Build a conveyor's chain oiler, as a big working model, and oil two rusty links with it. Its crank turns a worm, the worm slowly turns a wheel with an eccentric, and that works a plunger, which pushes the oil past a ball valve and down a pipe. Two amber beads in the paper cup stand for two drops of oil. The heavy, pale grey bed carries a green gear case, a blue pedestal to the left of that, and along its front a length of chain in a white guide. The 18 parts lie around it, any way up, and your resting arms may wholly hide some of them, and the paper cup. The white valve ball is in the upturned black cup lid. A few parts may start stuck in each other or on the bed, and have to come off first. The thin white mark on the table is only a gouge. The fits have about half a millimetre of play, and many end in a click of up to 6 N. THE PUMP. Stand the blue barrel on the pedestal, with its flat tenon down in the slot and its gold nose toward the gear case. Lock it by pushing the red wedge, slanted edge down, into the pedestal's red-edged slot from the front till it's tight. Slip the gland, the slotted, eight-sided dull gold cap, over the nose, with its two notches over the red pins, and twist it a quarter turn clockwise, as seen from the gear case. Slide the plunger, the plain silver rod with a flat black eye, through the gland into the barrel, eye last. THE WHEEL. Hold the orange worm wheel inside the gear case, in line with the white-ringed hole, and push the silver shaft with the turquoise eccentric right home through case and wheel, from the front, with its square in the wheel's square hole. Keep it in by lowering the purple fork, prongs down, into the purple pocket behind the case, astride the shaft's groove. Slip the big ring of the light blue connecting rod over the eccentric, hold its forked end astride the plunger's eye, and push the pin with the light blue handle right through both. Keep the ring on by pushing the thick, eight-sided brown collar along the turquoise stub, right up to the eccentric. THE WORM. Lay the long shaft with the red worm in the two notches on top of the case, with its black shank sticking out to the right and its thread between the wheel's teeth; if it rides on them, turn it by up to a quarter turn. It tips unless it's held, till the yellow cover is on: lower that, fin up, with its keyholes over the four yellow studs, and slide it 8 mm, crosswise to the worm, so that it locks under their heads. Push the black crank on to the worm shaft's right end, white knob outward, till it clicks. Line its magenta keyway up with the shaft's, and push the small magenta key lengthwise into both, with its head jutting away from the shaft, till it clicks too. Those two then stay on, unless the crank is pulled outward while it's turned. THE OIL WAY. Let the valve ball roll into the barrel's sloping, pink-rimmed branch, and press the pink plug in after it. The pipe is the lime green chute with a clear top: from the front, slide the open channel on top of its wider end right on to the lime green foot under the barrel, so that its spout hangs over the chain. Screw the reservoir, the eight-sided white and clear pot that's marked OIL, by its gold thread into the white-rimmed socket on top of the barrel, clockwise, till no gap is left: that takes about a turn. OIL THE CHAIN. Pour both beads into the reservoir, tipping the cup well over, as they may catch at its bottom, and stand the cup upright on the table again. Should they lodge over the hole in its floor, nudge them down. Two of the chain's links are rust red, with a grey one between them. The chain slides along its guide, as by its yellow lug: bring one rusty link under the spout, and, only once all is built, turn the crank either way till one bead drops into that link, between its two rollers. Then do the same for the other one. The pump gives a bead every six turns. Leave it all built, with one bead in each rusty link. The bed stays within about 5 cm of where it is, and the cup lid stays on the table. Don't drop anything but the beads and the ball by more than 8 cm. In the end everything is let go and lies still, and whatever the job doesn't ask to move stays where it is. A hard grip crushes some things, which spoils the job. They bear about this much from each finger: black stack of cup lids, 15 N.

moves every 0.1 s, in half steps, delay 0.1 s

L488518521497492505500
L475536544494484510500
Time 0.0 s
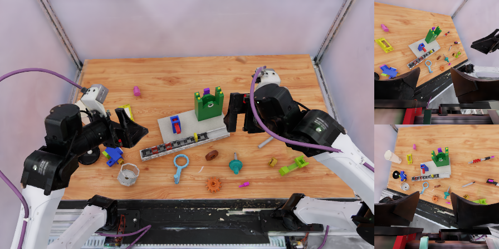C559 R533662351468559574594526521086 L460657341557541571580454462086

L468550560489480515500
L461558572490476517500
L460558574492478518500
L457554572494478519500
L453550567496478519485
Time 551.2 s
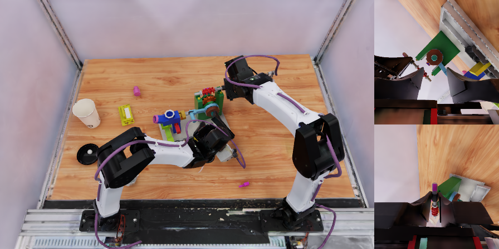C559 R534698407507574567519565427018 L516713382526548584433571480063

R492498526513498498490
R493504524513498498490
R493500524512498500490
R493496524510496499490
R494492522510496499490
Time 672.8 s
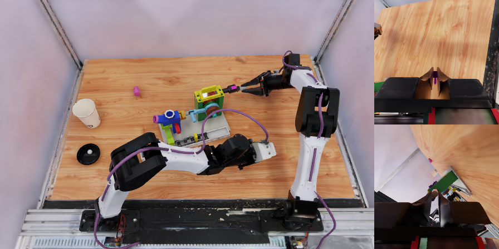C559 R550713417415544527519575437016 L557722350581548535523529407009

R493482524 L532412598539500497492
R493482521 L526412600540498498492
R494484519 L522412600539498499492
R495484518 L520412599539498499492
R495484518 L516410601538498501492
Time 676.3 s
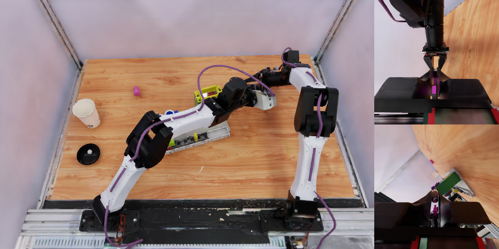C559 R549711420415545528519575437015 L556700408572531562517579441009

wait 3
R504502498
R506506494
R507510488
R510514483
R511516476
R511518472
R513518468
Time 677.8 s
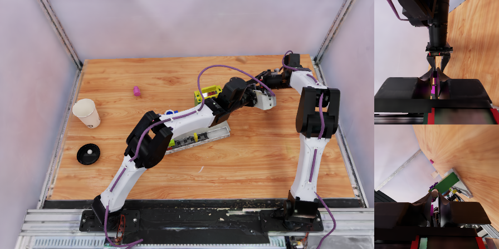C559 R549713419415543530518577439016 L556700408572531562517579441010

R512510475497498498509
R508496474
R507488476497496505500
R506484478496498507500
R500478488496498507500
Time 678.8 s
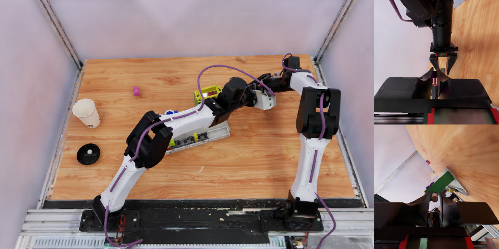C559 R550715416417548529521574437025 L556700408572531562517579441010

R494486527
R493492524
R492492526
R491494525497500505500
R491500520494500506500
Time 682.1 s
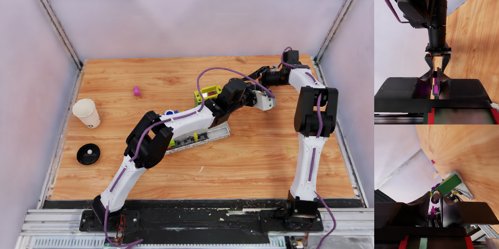C559 R548711421415542531518580443025 L556699409571526565517583448010

R502474508538502510500 L507524483546502517491
R504472509540502511500 L507524488548500516491
R504470509541502512500 L504532489547500518491
R503472506541500512500 L503544490547498518491
R504472505541500512500 L503560490546498521491
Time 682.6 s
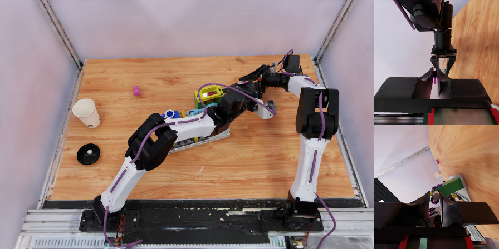C559 R547710422412530538513590458025 L556695407571512570512595471010

R505468503542502510500 L504578489542498524491
R506466501542502510500 L504590489541498525491
R507466499542502510500 L502588488541498525491
R509464500542502510500 L502584488541498525491
R509472500533504507500 L502576485531498522491
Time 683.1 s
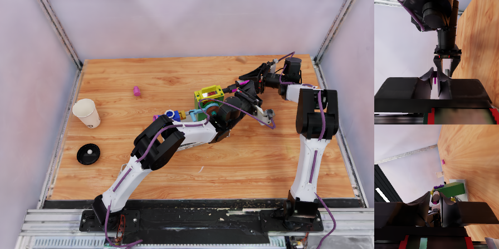C559 R547707423411516542507597478025 L557696408569498572507600496010

R510484499522504506500 L502570485520500518491
R510496499511506501500 L503568483510500515491
R510506499504506500500 L503568483504500514491
R510512499500506500500 L503576483499500513491
R511512497500506500500 L503580486499502513491
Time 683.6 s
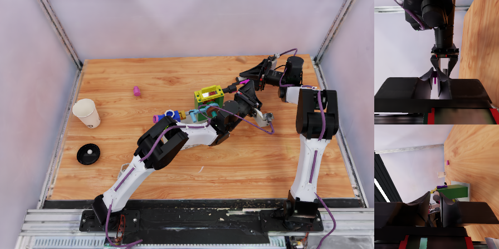C559 R546702423410509542504599490025 L557695408569492572504600508010

R510510499500506500500 L503578486498502512491
R508506502 L503560490497502510491
R504500505 L500526496
R502498505 L500490500
R500500504 L501476503
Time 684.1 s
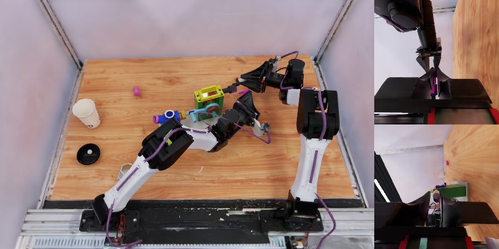C559 R548704422410508544504599489025 L557708406570498572496600506010

L501480503
L501482503
L501482503
L501482503
L501482503
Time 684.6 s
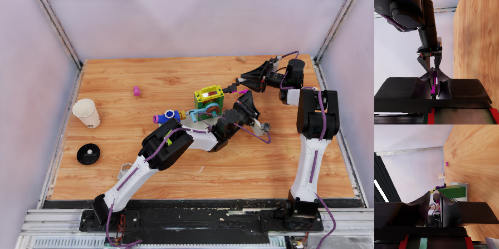C559 R548704423411508545504599490025 L557707406570498572497600506010

L501482503
L499484502
L499484502
R499498497505500503500 L497484510505498498491
R501496498511500504500 L494486515507496499491
R501496498511500504500 L494486515507496499491
R500494500516500504500 L497488514509496500491
R502498501518500505500 L497496514511496501491
R500504500519500506500 L495502518510498503491
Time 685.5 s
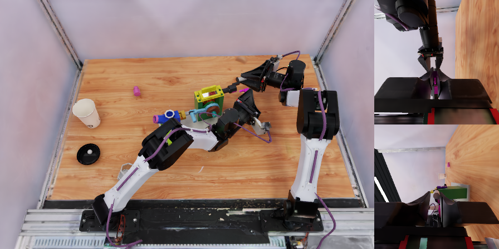C559 R548702423411504546502600496025 L557705406570495572497600509010

R502510501521500507500 L493508521508498502491
R501520503515498506500 L492518523
R502524501507498504500 L491524525
R502524501 L495530518
R502520501 L499536511
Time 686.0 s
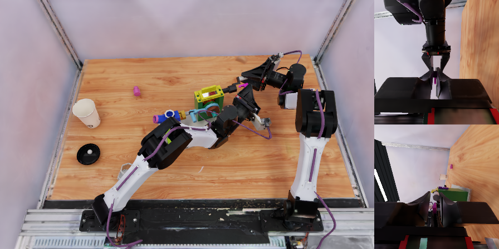C559 R548700423411496546499600507025 L556701409568491573499599514010

R502522501 L501538507497500505491
R502524501 L502538505497502505491
R501524503 L502538505497502505491
R501518503 L502538505497502505491
R502508501 L502532505
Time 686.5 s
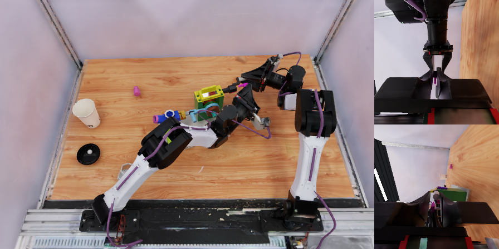C559 R548702423411496545499600506025 L556702409568492573498599513010

R502496501 L500516504
R502492501
R501492503 L500490500
R501492503 L501490498
R501492503 L501492498
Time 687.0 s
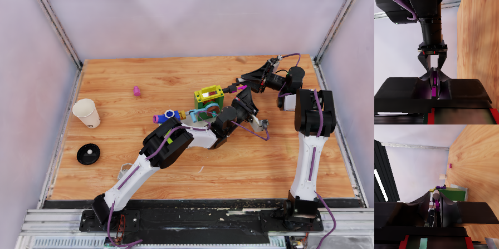C559 R548703422411497545499600505025 L556706410569494572496599512010

R501492503 L501492498
R501492503 L501492498
R501492503 L500492500
R501494503 L500494500
R500496500 L500494500
L500494500
L500494500
L500494500
L499492497
L499492493
L497492494
L492492493
L489492496
L487492495
L487492495
L486492492
L486492492
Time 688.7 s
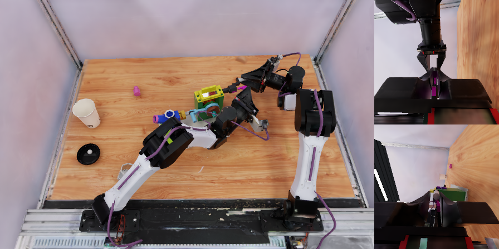C559 R548703423411496545499600506025 L556706410569494572496599512010

L486490492
L488490493
L490490494
L490490494
L490490494
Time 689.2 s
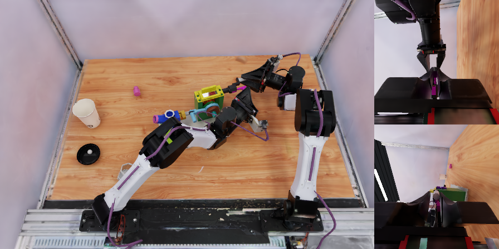C559 R548703423411496545499600506025 L555707410569494572496599512010

L491490495
L495490497
L498496499
hold
L500506500
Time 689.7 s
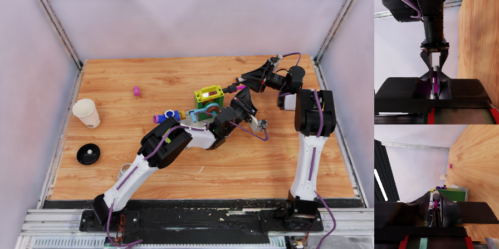C559 R548703423411496545499600506025 L554704409569493572497599513010

L500506500
L499506502
L500504500
L499504502
L500504500
L500504500
L500504500
L500504500
L499504502
L500506500
L501506503
L499506502
L497508501
L496506500
L496506500
L496504500
L496500500
L496498500
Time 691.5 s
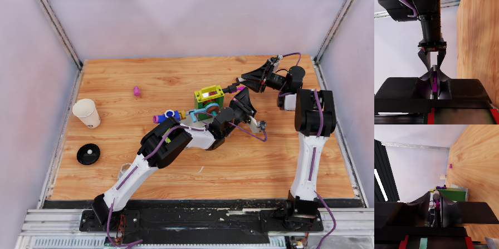C559 R548703423411496545499600506025 L554706409569494572496599512010

L498496499
L499496502
L499496502
L499496502
L499496502
hold
L499496502
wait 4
L498498499
L496498500502498501491
L493498501
L490500501504498500491
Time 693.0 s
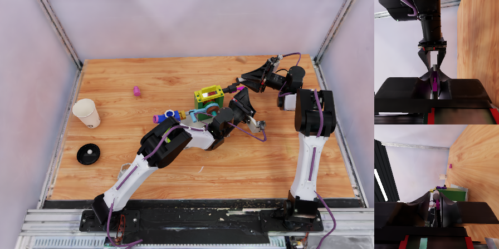C559 R548703423411496545499600506025 L553706409569494572496599513010

L482500504504496500491
L475500507503494499491
L471500511503492499491
L469502515500490500491
L465502517500488500491
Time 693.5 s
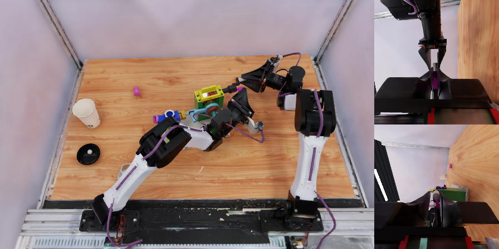C559 R548703423411496545499600506025 L552706408569493572496599514010

L460502521500484500491
L456504526501482498491
L451504530501480498491
L453504531499480497491
L456504530499480497491
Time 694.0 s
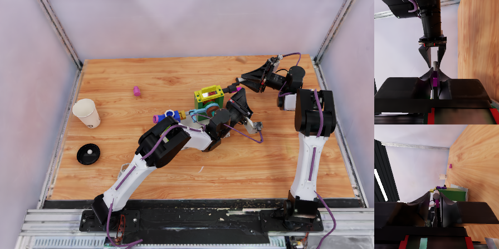C559 R548703423411496545499600506025 L550706408569493572495599514010

L468502523498486499491
L477502517498490499491
L484502512500492500491
L488502509500494500491
L494502506500496500491
L498500503500498500491
L503500499500500500491
L507500495500504500491
L509500496
L507500495
L506500497
L506500497
L506500497
L506500497
L506500497
L506500497
L505500498
L505500498
hold
hold
hold
hold
hold
hold
L488500509500494500491
L475502520500488500491
L465502526500484500491
L458504529500480500491
L452504532500478500491
L444504537500474500491
L435506542500470500491
L428506547500466500491
L429506545500466500491
L429506545500468500491
L445504533500474500491
L458504525500480500491
L466504520500484500491
L470504517500486500491
L477504512500488500491
L482502508500492500491
L487502507502494501491
L492502502502496501491
L496502500502498501491
L502502497502500501491
L502500497
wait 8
L500500500
L503500499
L503500499500500500515
L502500501500500500515
L502502501500500500514
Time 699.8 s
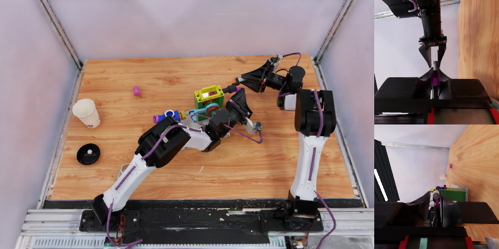C559 R548703423411496545499600506025 L550705408569493572495599515016

hold
L500506500
L501506498
L501506498
L507506488
L513504473
L523492451
L533480429
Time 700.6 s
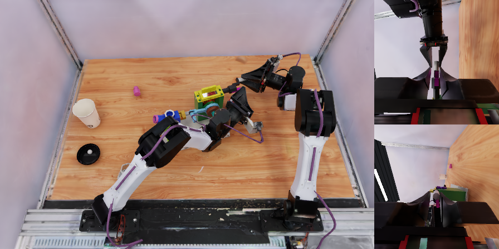C559 R548703423411496545499600506025 L551705407568492573495599515023

L502444423497500501477
L462408428496498500477
L411384459493490496485
L386368486493486492500
L384404510489482491540
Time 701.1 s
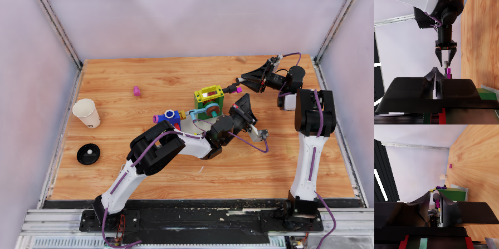C559 R548703423411496545499600506025 L549691394569491572496599515000

L391456526482482495540
L403496530476484498538
L434528520476490502508
L434524520476490502500
L429510524477490496500
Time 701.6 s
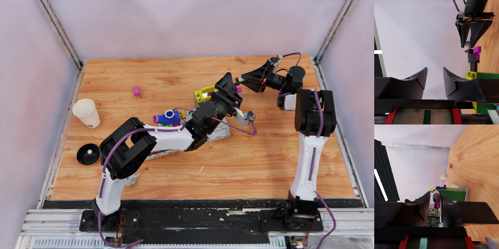C559 R548703423411496545499600506025 L532675398561489578502599512044

L416500531476488493500
L428502526481490494500
L431504525481490494500
L431514525479490493500
L421518531474488492500
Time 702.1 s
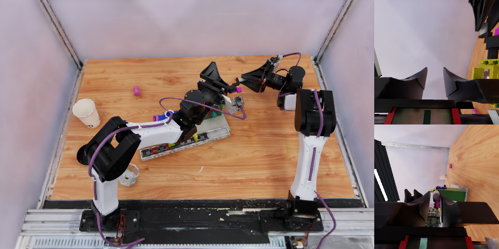C559 R548703423411496545499600506025 L520669405554490584507599507044

L434520523478490494500
L427514523480490491500
L428514521478490490500
L417514524475488488500
L432518519478492490500
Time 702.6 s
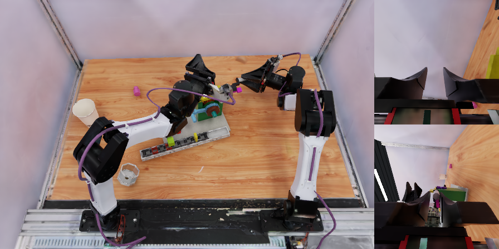C559 R548703423411496545499600506025 L507665411546493589513599501044

L429516515479490488500
L430516514478492485500
L420516515477490484500
L434518511479492488500
L429516508480490486500
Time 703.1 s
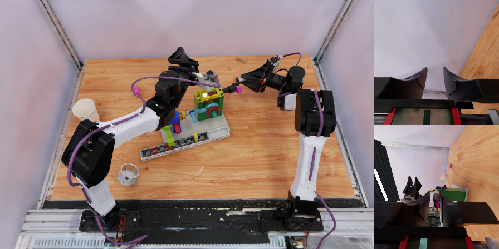C559 R548703423411496545499600506025 L492661416537495593522597497044

L429518504479492484500
L419518505477490480500
L433520501479492484500
L429522499480490482500
L431526496479490481500
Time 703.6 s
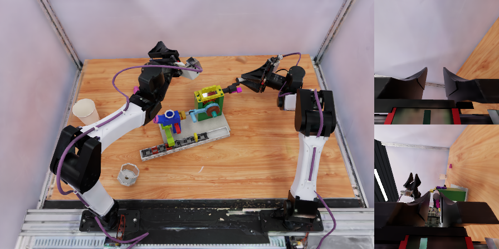C559 R548703423411496545499600506025 L477657418527496596532594495044

L418528495476488477500
L432530494479492481500
L428528489480490479500
L432532487479490477500
L419536484477488476500
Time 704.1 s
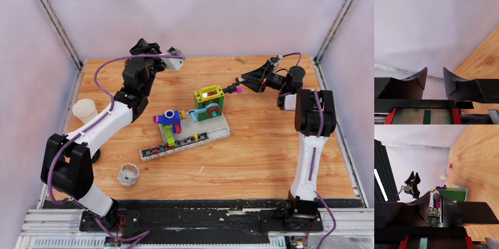C559 R548703423411496545499600506025 L463653419518498598544590494044

L434538486480490479500
L433540480481490478500
L435544477477490476500
L424548476476488473500
L414542470477484468500
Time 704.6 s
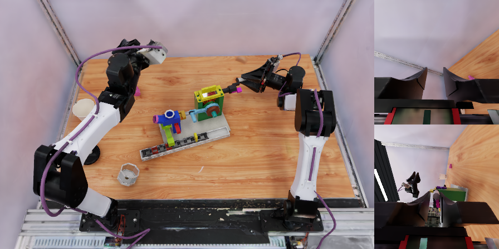C559 R548703423411496545499600506025 L449651416509500600556583495044

L414542465480482466500
L427546463479484468500
L428554461478484467500
L425560458477484464500
L431564459478484467500
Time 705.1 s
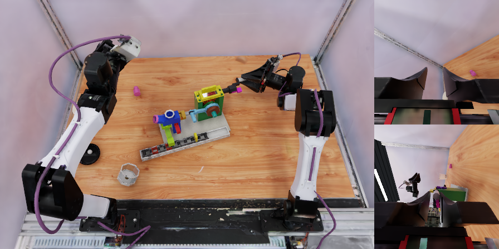C559 R548703423411496545499600506025 L431648411495503600570572501044

L433570455477484464500
L437574453475484463500
L444578457476484466500
L442588451474484465500
L446594449472484464500
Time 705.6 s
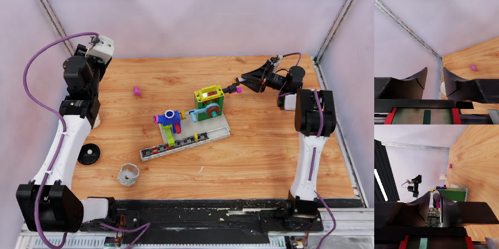C559 R548703423411496545499600506025 L416650403483509598581558509044

L451596452471484465500
L455602449470484464500
L462610449468484463500
L467614449467486465500
L469620446464486466500
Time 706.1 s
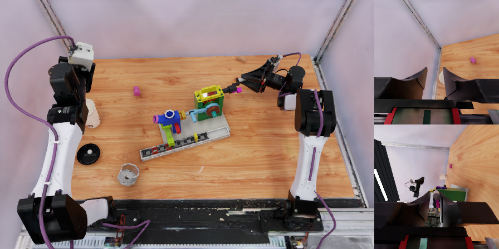C559 R548703423411496545499600506025 L405658394473521594588546515044

L474626444464488466500
L479624444464488466500
L486630444462490465500
L490630444461490467500
L495630444461492467500
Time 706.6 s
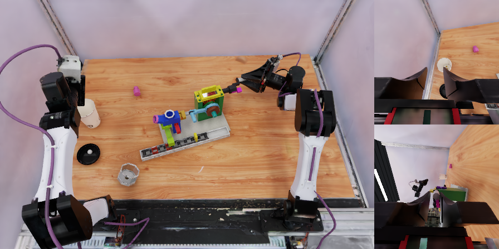C559 R548703423411496545499600506025 L397671386468539587592535518044

L499632440460492466500
L503632437458492465500
L508632438460494466500
L512636433458494465500
L516640431456494464500
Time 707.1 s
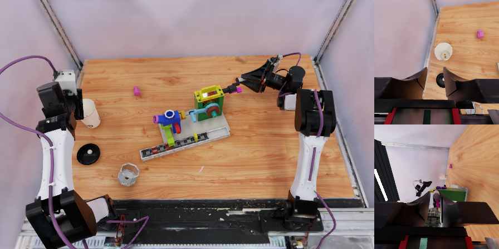C559 R548703423411496545499600506025 L394686377470556577595525519044

L518634432457492462500
L521634429457492462500
L525634427460490461500
L527632428462490462500
L527608440468494468500
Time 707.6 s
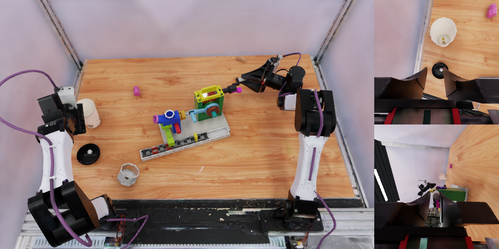C559 R548703423411496545499600506025 L394702368475572564597515521044

L528596451473494471500
L527588460478496474500
L527588460479496477500
L523584463481496478500
L521570471486496480500
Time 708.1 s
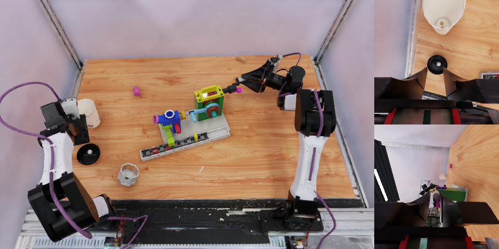C559 R548703423411496545499600506025 L395713363481581556597508522044

L518560476488496484500
L517558478488496484500
L518556476488496484500
L518558476488496484500
L519558474488496484500
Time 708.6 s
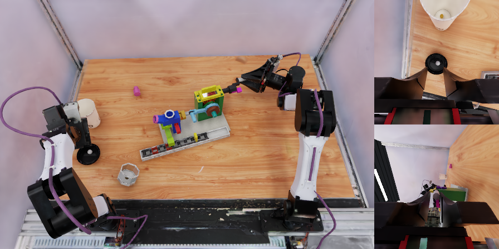C559 R548703423411496545499600506025 L395718361482583553597506523044

L518552476488496484500
L518546476490498485500
L519540479490498485500
L519538479491498488500
L519538479489498487500
